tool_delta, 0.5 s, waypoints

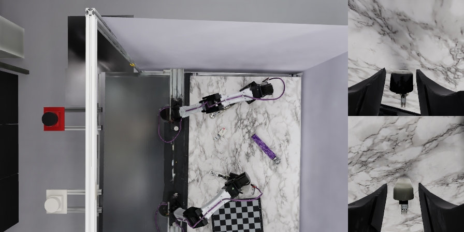R 294 1898 -384, 36 93 -10, -24 -2 -97, 48. L 370 1912 130, 8 99 9, 55 3 -83, 47. Camera 1995, -3 100 0, 100 3 0

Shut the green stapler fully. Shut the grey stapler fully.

R500500500500500500501 L494503501498491503501
